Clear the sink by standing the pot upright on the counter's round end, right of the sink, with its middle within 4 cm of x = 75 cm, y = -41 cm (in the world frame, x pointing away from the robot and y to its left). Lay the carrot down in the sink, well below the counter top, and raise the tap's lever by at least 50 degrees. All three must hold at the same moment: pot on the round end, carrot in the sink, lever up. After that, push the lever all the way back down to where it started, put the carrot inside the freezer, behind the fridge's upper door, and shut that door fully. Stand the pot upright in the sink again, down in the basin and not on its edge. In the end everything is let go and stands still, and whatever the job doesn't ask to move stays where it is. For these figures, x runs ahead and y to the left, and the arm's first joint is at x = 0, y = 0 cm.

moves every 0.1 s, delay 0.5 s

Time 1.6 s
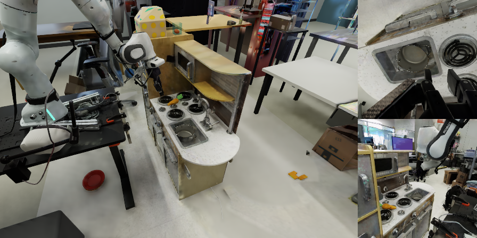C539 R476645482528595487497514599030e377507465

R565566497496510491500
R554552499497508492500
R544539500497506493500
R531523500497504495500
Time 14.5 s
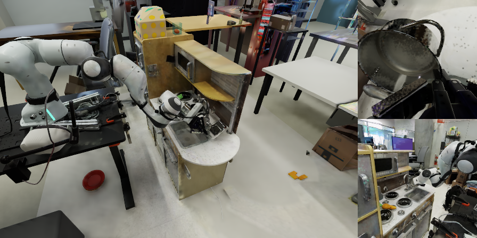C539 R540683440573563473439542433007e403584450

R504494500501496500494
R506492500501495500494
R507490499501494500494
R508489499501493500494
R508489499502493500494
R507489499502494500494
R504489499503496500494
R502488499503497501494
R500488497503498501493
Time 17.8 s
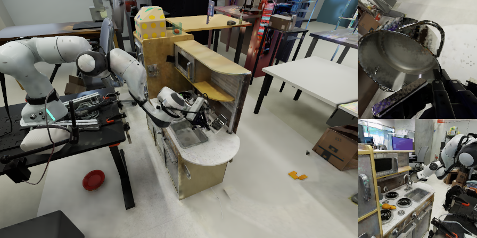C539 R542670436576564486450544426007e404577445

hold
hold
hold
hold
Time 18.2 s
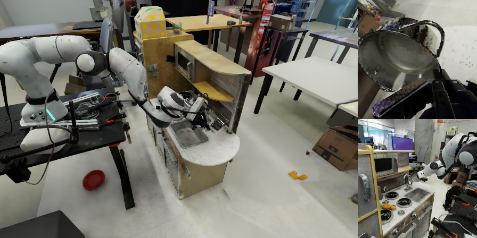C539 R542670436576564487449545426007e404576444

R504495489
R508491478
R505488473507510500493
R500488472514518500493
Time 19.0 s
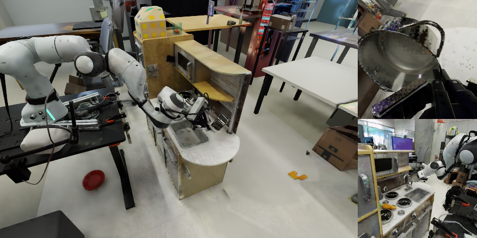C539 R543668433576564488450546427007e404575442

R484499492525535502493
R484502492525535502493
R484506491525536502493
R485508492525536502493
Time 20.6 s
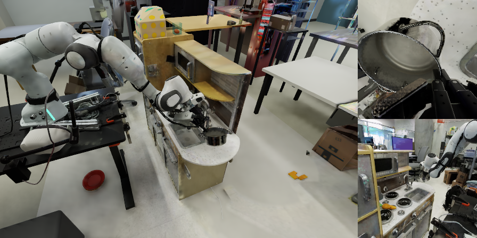C539 R535668429552583482443550566007e404559438

R497544495508514502494
R500541494504510501494
R503529494502507501494
R504519494501506500494
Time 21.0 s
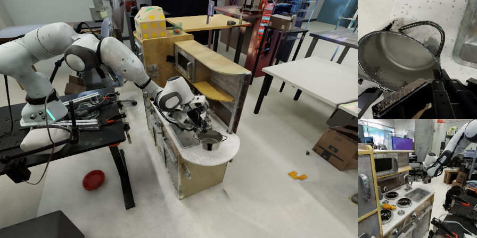C539 R533671431546588487465531588007e404560436

R504512494500505500524
R504509494500505500524
R503509494500505501523
R501511495500504501513
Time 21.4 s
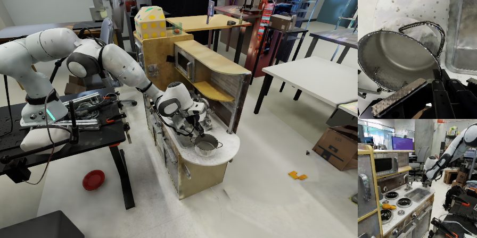C539 R531680431544589489472525593007e404565436

R501510496500504501500
R502507497
R503502498
R503499499
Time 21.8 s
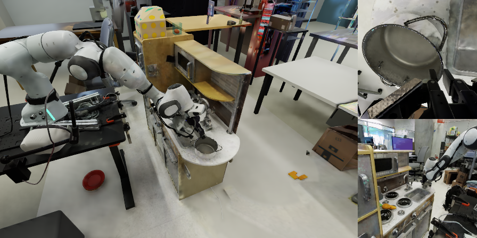C539 R532681430544589489474525593026e404568436

R502497500
R500497500
hold
R498500499
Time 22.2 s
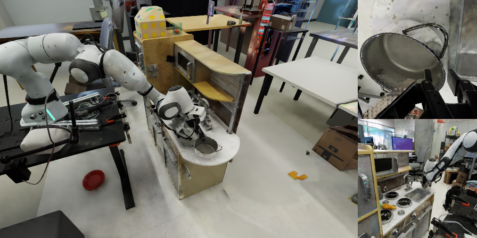C539 R532684429543589488476524594030e404571436

R498500498
R498500498
R498500499
hold
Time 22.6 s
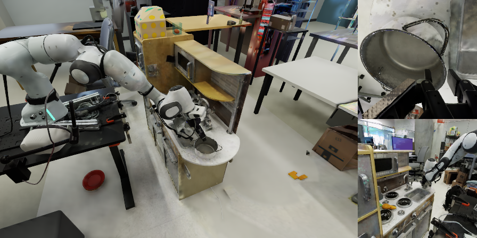C539 R533683430544589488477524594030e404572436

R498499501
R498499501
hold
hold
hold
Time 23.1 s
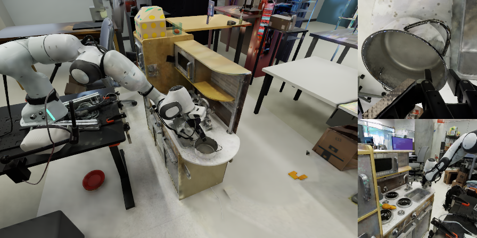C539 R532684429543589487477525594030e404572436

hold
hold
hold
hold
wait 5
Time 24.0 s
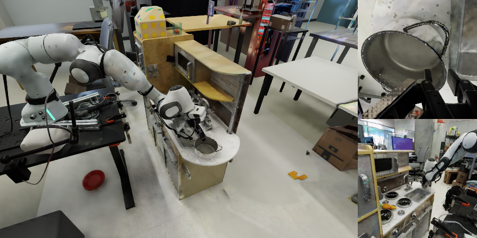C539 R532683429543589487477525594030e404571437

R500479500
R499458501
R481444506501499500520
R462438512503498501520
R436443519504497503517
R417448523505496505508
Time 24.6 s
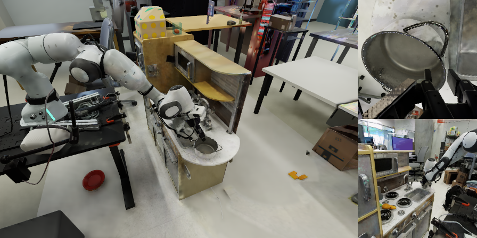C539 R532683430543589487477525594030e404567436

R404452528506496506500
R397455531506496506500
R397455538506495505500
R402454544506494505500
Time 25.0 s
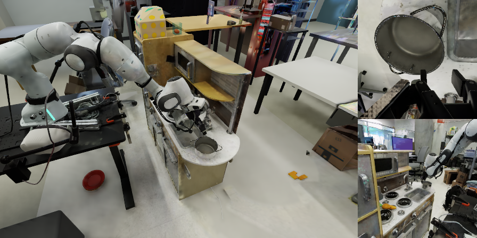C539 R529667432545589489477523595050e402551436

R409454550506494504500
R415455555505494503500
R422457561505494502500
R427460565504494501500
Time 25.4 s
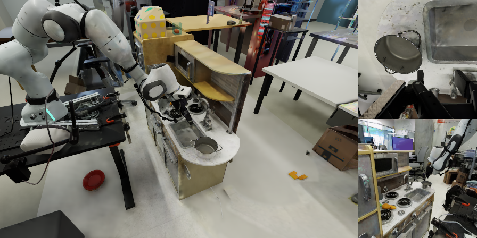C539 R506654439542591495474517595050e394526436

R432462571503493501500
R436464575502493500500
R439465577502493500500
R442465578502494500500
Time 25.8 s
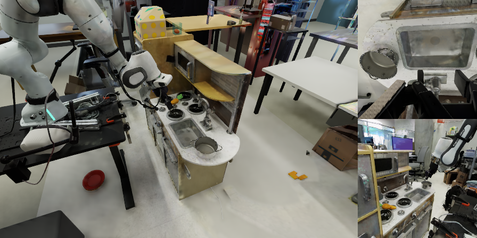C539 R482643454538592502470510595050e381507440

R443466577502494500500
R444466575502494500500
R444467573501494500500
R444467572500494501500
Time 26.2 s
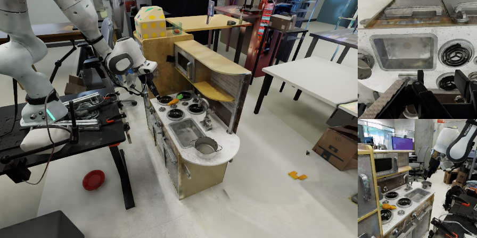C539 R463634475536593508466506594050e367496446

R446468572500495500500
R447468573500495498500
R452471574501495496500
R456473574501496494500
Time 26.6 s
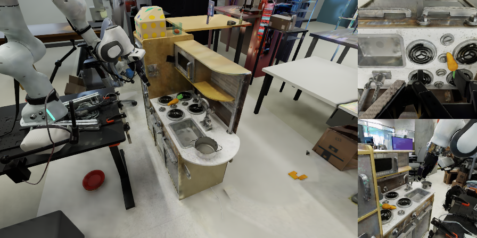C539 R447625499535592514461501592050e354489453

R465477571502497491500
R479483553501498492500
R486484555502499491500
R496487543502499492500
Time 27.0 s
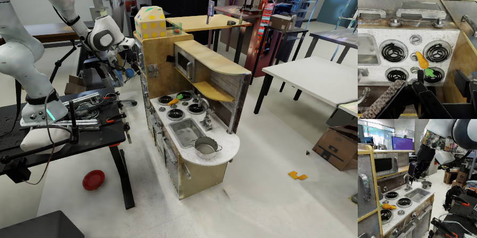C539 R430617522535592519458498591050e342486458

R494486555504499490500
R498489547503498492500
R494489562505498489500
R503494561504498490500
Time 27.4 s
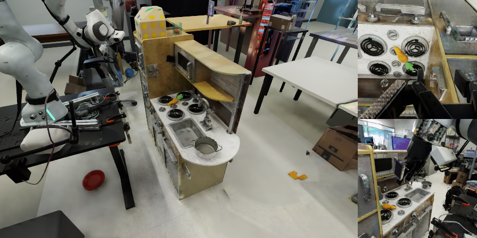C539 R419613538541589522456498590050e337485460

R511499562504498491500
R524506553503498494500
R534513545503498497500e554521520
R540518539502498499500e556524520
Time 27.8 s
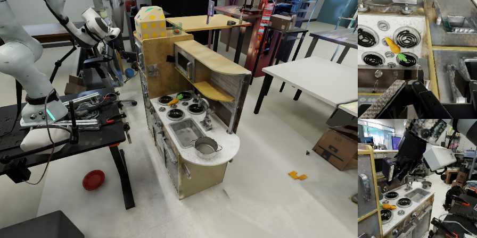C539 R415610548548584524456499590050e338485462

R544521535
R533516530
R522511526501497498500
R513504522500497498500
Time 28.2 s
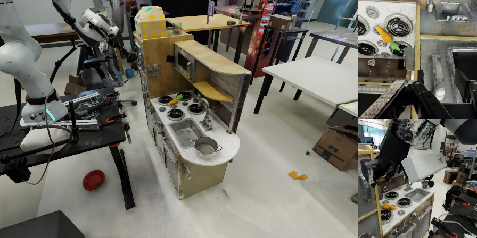C539 R417610560555580526456500590050e345488465

R509499519500497497500
R507496517500497497500
R507496516500497497500
R506498513500498498500
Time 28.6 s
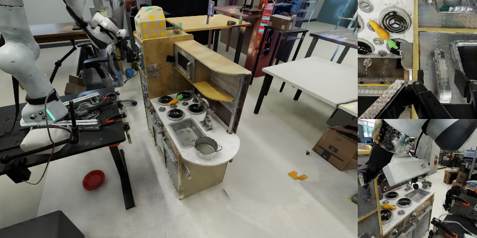C539 R426615564553580526457499590050e355492468

R505500509
R502502505
R501502502
hold
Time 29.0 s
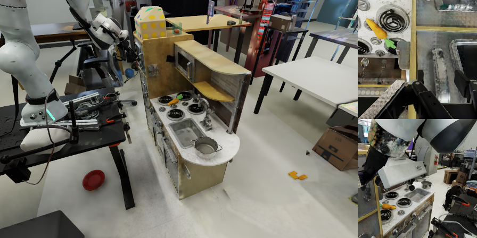C539 R427615566554580527456499590050e358493469

hold
R499498499
R499498499
R499498498
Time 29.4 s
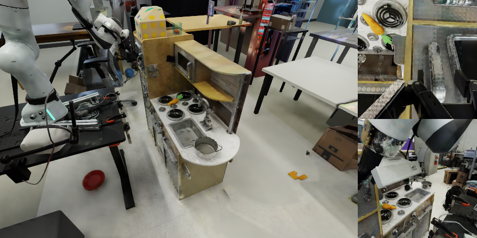C539 R429615568555579528455499589050e359494470

R500498498
R500498498
R500498498
R500498498
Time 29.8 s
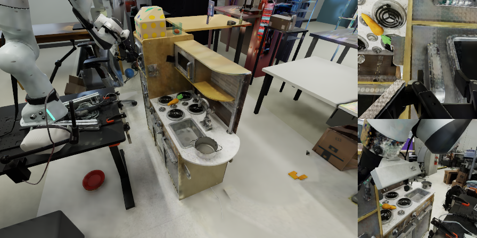C539 R429616569554579528455499589050e360495470

R500498498
R500499498
R499499498
R499499498
R498500498
R498500498
